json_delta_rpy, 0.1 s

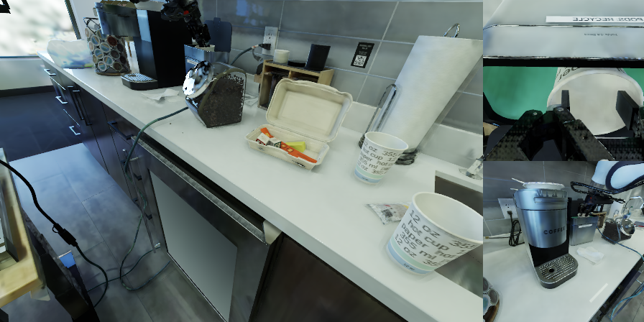R 838 109 214, 45 -8 -89, 17 99 -1, 53. Camera 206 -686 302, 64 53 -56, 68 -73 9

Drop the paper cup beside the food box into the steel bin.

{"arm": {"position": {"x": 0.8, "y": 0.2, "z": -6.7}, "rotation": {"roll": 0.1, "pitch": 0.6, "yaw": 0.0}}}
